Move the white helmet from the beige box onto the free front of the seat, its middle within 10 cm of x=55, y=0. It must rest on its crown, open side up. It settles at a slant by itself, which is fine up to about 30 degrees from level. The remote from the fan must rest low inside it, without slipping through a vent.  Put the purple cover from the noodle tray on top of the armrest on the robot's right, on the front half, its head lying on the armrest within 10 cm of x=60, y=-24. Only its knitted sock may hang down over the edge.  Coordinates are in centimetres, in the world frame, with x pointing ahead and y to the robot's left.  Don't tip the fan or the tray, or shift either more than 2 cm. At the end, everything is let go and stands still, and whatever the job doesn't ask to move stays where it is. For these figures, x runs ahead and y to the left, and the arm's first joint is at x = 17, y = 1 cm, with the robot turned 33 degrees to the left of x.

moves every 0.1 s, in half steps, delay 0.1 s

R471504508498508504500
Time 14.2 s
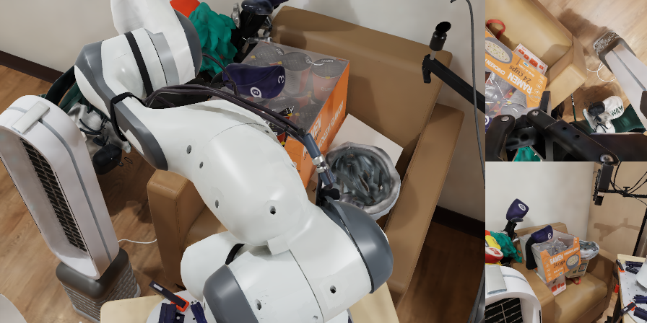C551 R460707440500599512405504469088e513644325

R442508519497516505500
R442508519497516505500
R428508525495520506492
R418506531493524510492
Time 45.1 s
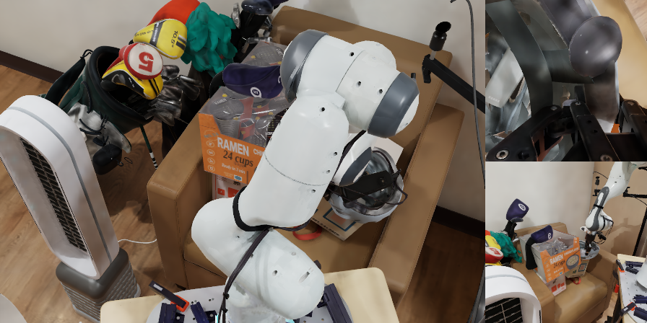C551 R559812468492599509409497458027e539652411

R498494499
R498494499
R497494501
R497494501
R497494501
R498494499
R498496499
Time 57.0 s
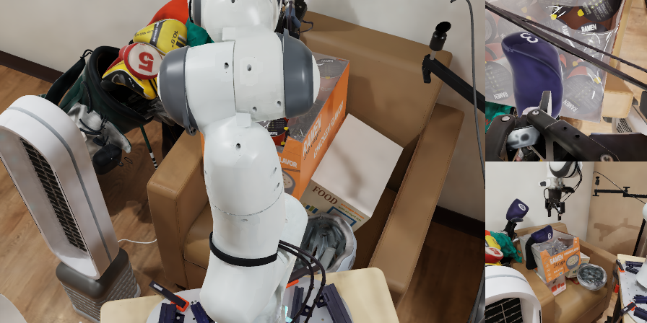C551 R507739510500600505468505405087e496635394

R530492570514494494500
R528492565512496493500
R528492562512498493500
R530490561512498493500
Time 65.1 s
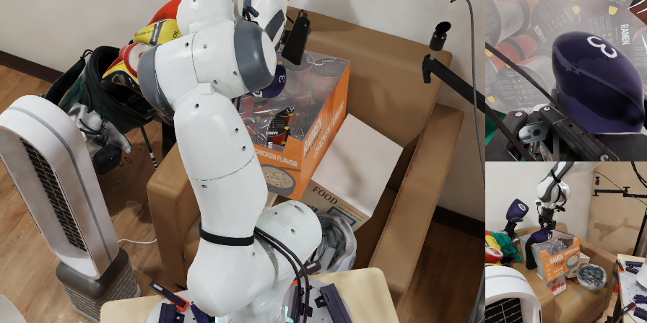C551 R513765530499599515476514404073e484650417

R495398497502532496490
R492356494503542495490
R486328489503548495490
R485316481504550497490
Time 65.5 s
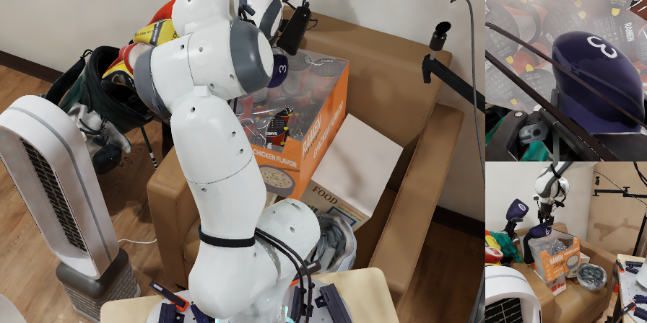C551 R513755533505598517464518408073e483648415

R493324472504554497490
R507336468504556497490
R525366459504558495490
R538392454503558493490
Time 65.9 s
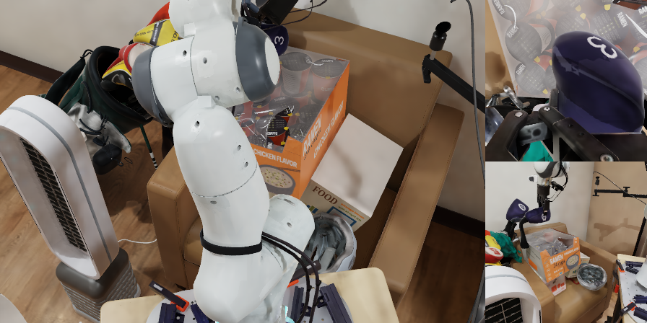C551 R512730534512597519444523421073e485642406

R558428446504558491490
R569454440505558489490
R581482435507556490490
R583506429507552490490
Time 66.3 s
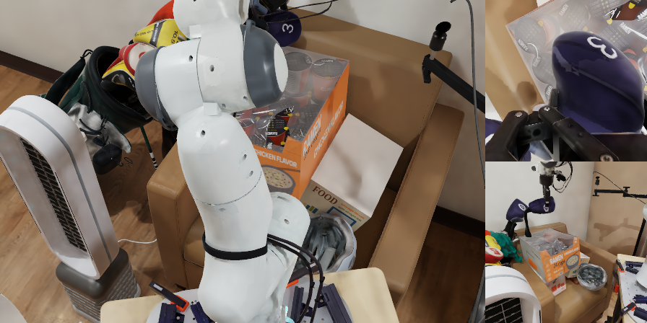C551 R520719531524595519426530440073e487639401

R565518434504540495490
R564526438506538496490
R566530441507538495490
R559528447507534495490
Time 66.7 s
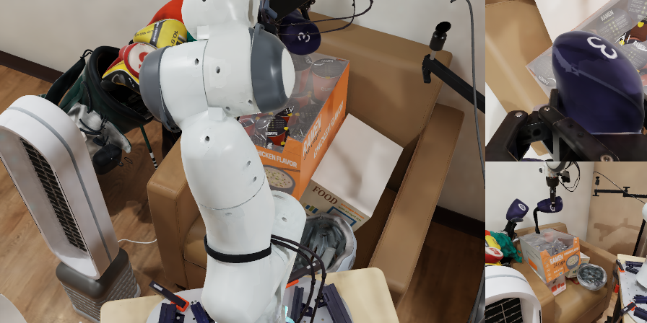C551 R532720524533593515417537457073e489638398

R562532446507536495490
R567532444506538492490
R560530449506534492490
R567532450504536491490
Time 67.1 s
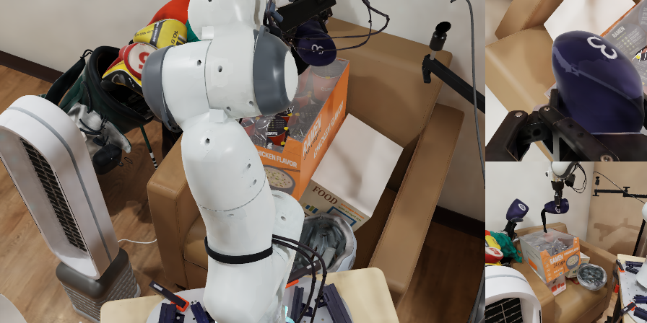C551 R542723518540591511413542473073e490637397

R572532448505538489490
R567530453504534487490
R579530452502536483490
R584532450502540481490
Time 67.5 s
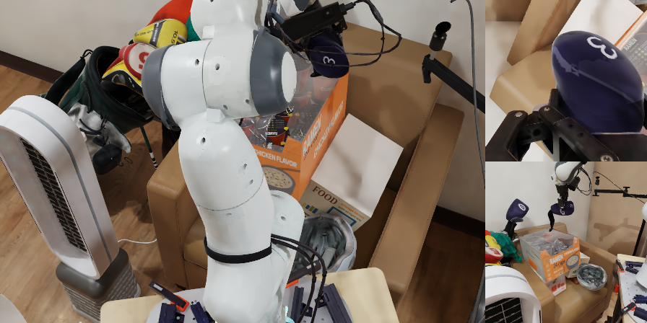C551 R550727513544589505411545488073e489638398

R580528454502536483490
R581534453500536482490
R579540452499536484490
R580548450499536484490
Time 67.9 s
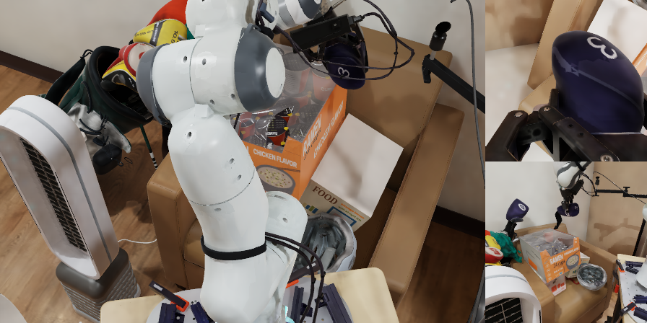C551 R562731507551586497414551503073e486640402

R578558449500534487490
R575564450502530487490
R573566451501528489490
R551550463502522492490
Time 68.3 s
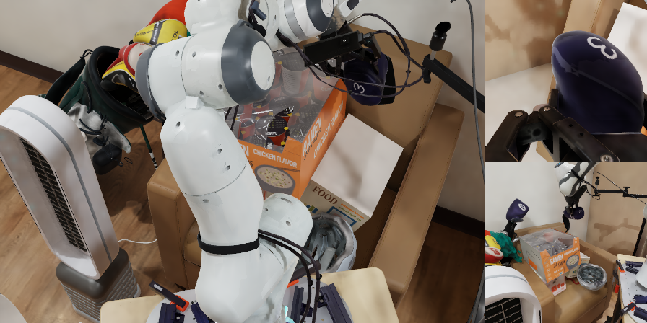C551 R573738501555583489419556514073e484644409

R548552465503518495490
R545556466503516495490
R551566460502516496490
R540554464504514497490
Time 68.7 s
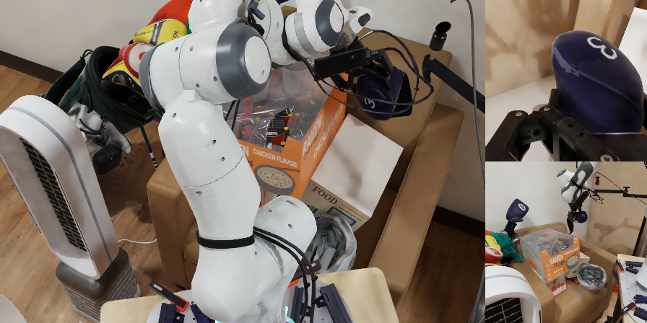C551 R581747496557581484422559519073e483648415

R542558465504512497490
R539562466504512497490
R540570464503512499490
R533556469503510499490
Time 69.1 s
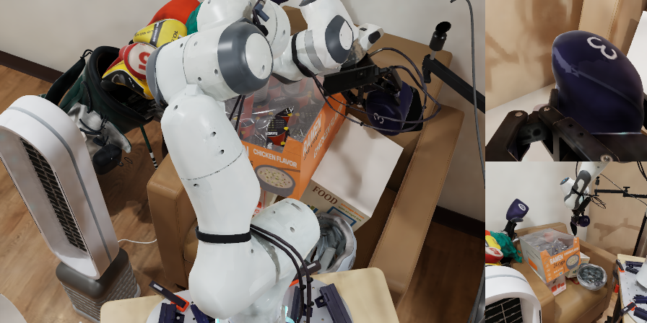C551 R588756492557580481423560522073e485652420

R533556465504508500490
R533558460506508501490
R533564451505508503490
R525550459505508503490
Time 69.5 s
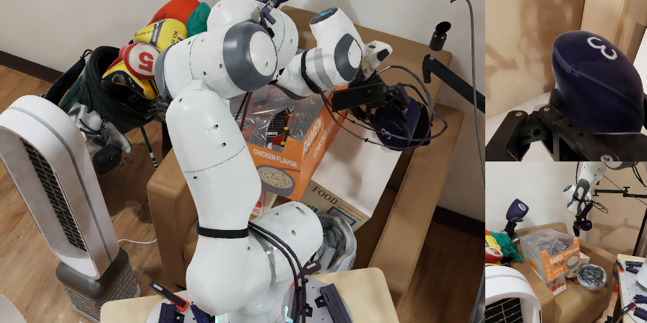C551 R594766488557580480424560524073e487656425

R518546449507508503490
R514544440508506506490
R511548427509506509490
R504536437507506508490
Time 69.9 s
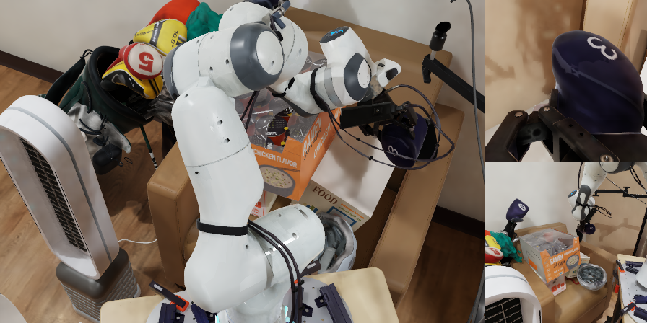C551 R599774481556580480424559526073e490658428

R498532430507504512490
R490528424508502515490
R484530414511500519490
R479522430511500519490
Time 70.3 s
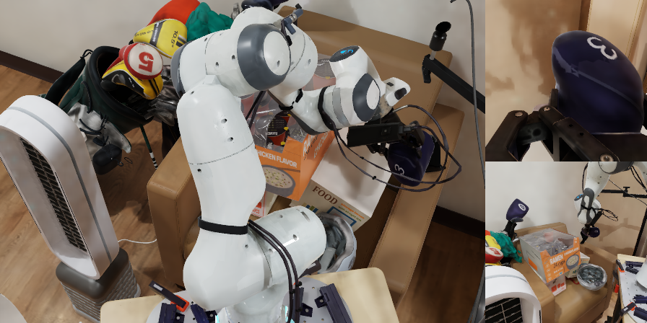C551 R602780471554582479423558528073e493658428

R473522427512500521490
R470524425513500524490
R470530416515498525490
R469522431513500524490
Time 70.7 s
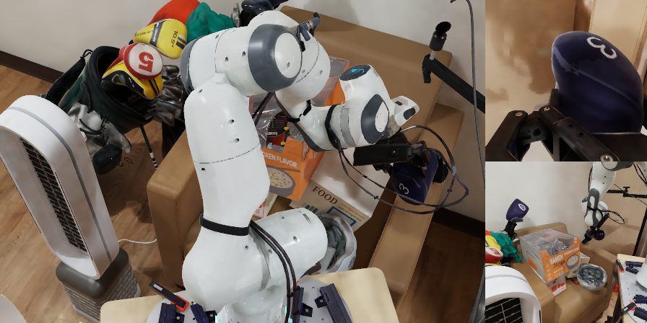C551 R604784460550584481421554529073e498655427

R467528431515498525490
R468534433516498528490
R469542427517498528490
R470548425518498531490
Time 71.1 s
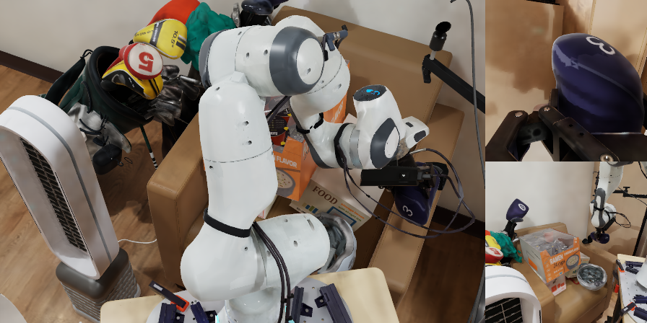C551 R604790449543589484417546531073e507652424

R471548428521496530490
R473542436522496528490
R475518461516498521490
R475514474516498517490
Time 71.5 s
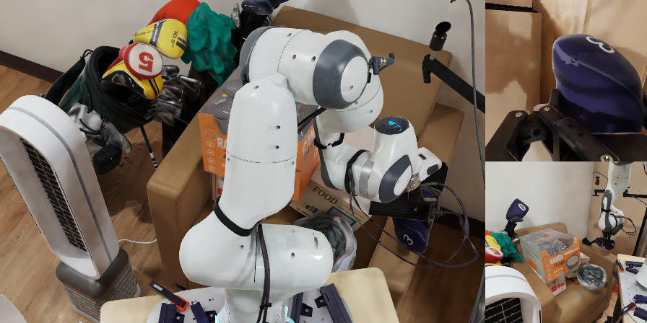C551 R604801436532594489412533533073e523651419

R472512489515496514490
R470516492515496514490
R475514488512496512490
R481504489509498509490
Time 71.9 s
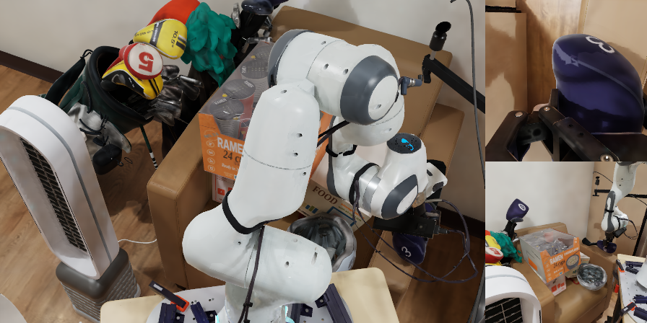C551 R603807433525597494410525534073e533652415

R483502494508498506490
R482500500507498503490
R481502502505498503490
R482506500505498503490
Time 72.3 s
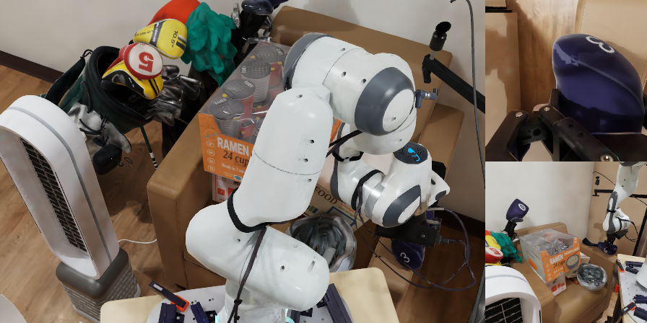C551 R603810431522598497409521535073e539652412

R485508499
R483510498
R483508498
R483506498
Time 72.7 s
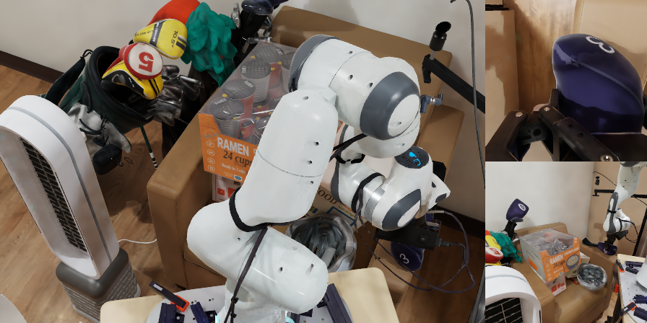C551 R603811431521598499409520536073e541653411

R483506498
R483506498
R483506498
R483506498
R483506498
R483506498
R483506498501496503515
R483506498501496503515
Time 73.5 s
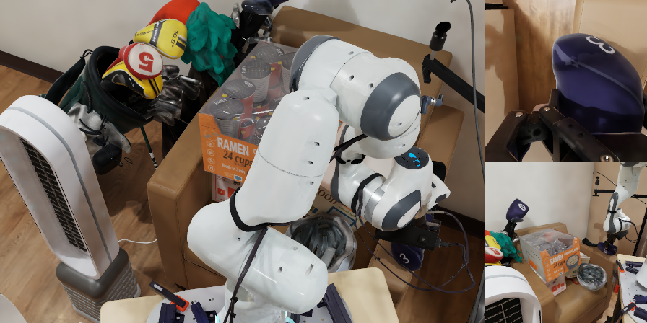C551 R603811431521598499409520536073e541653411

R483506498501498503515
R483504498500498500510
R488496501
R491492500
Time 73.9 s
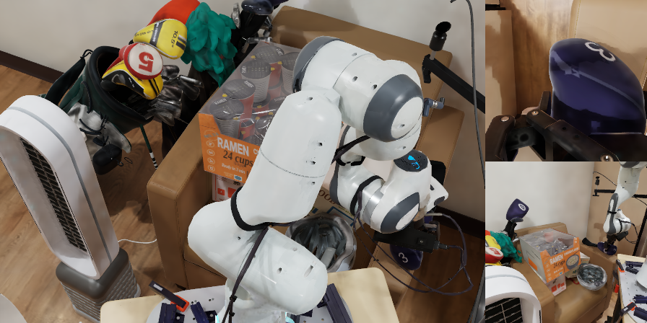C551 R602813431520598499408519535088e542654411

R493490501
R494490499
R496490500
R498490499
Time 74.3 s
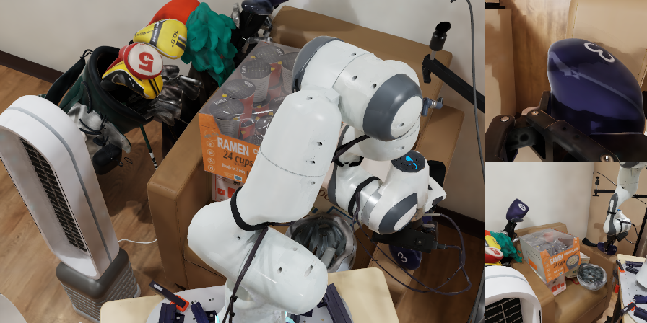C551 R601813431521598500408519535088e542654411

R498490499
R495468497
R492446498
R484420501
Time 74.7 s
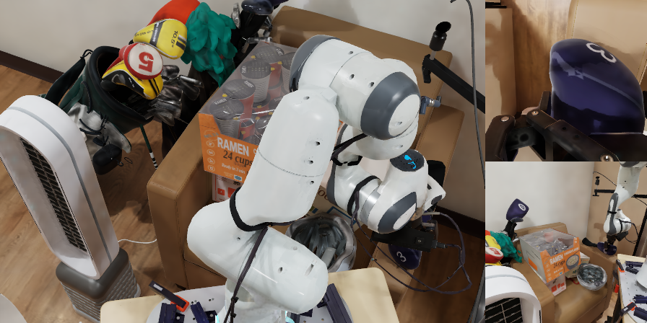C551 R601811431521598500408520534088e540652411

R476404504
R465396516493502501500
R458394526489502499500
R457414537486502497500
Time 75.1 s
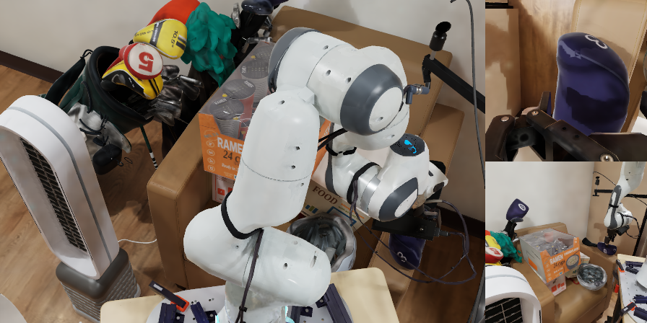C551 R599799432523597498408522534088e530645406

R459436543485502495500
R476464526488504497500
R497482507493504497500
R513492495495504497500
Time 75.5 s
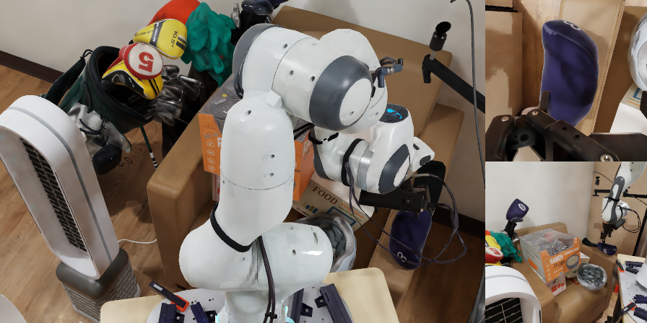C551 R592789438524597493409525532088e518639402

R520494492
R519494494
R515494496
R515494501
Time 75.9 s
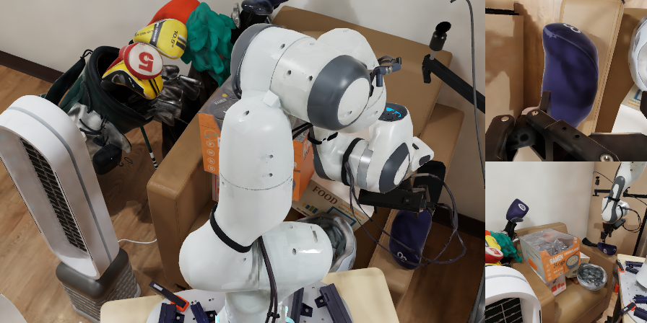C551 R592789437524597492409526533088e518639402

R512494503
R511496505
R507498503
hold
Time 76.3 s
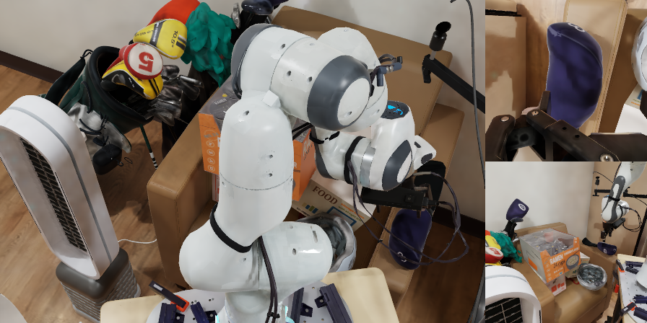C551 R594788437525596491409526533088e518639402

hold
R501504498
R501504498
hold
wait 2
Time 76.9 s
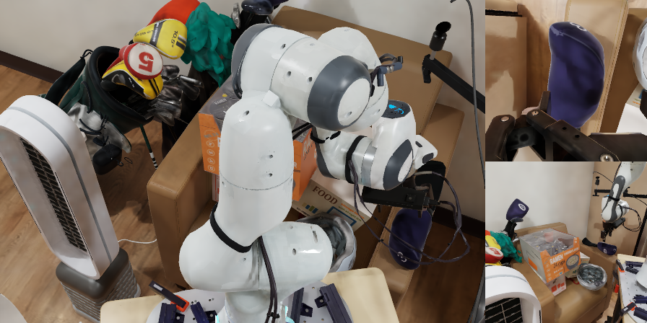C551 R594788437525596491410527533088e518639402

hold
hold
hold
hold
hold
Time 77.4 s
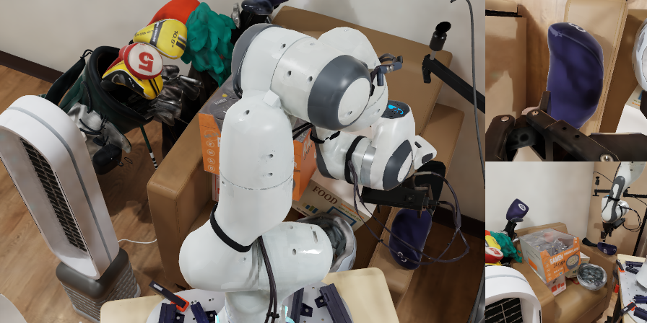C551 R594789437525596490409527533088e518639402

hold
hold
hold
hold
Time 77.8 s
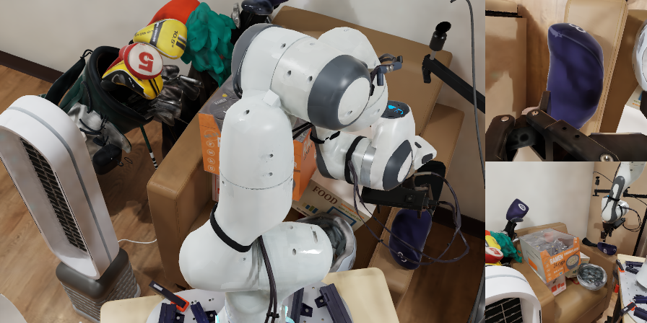C551 R594789437525596490409527533088e518639402

hold
hold
hold
hold
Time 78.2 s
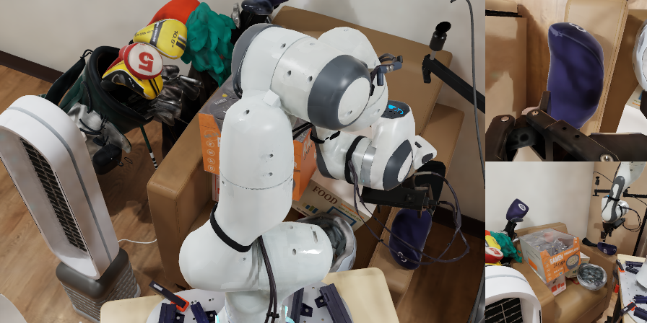C551 R594789437525596490409527533088e518639402

done
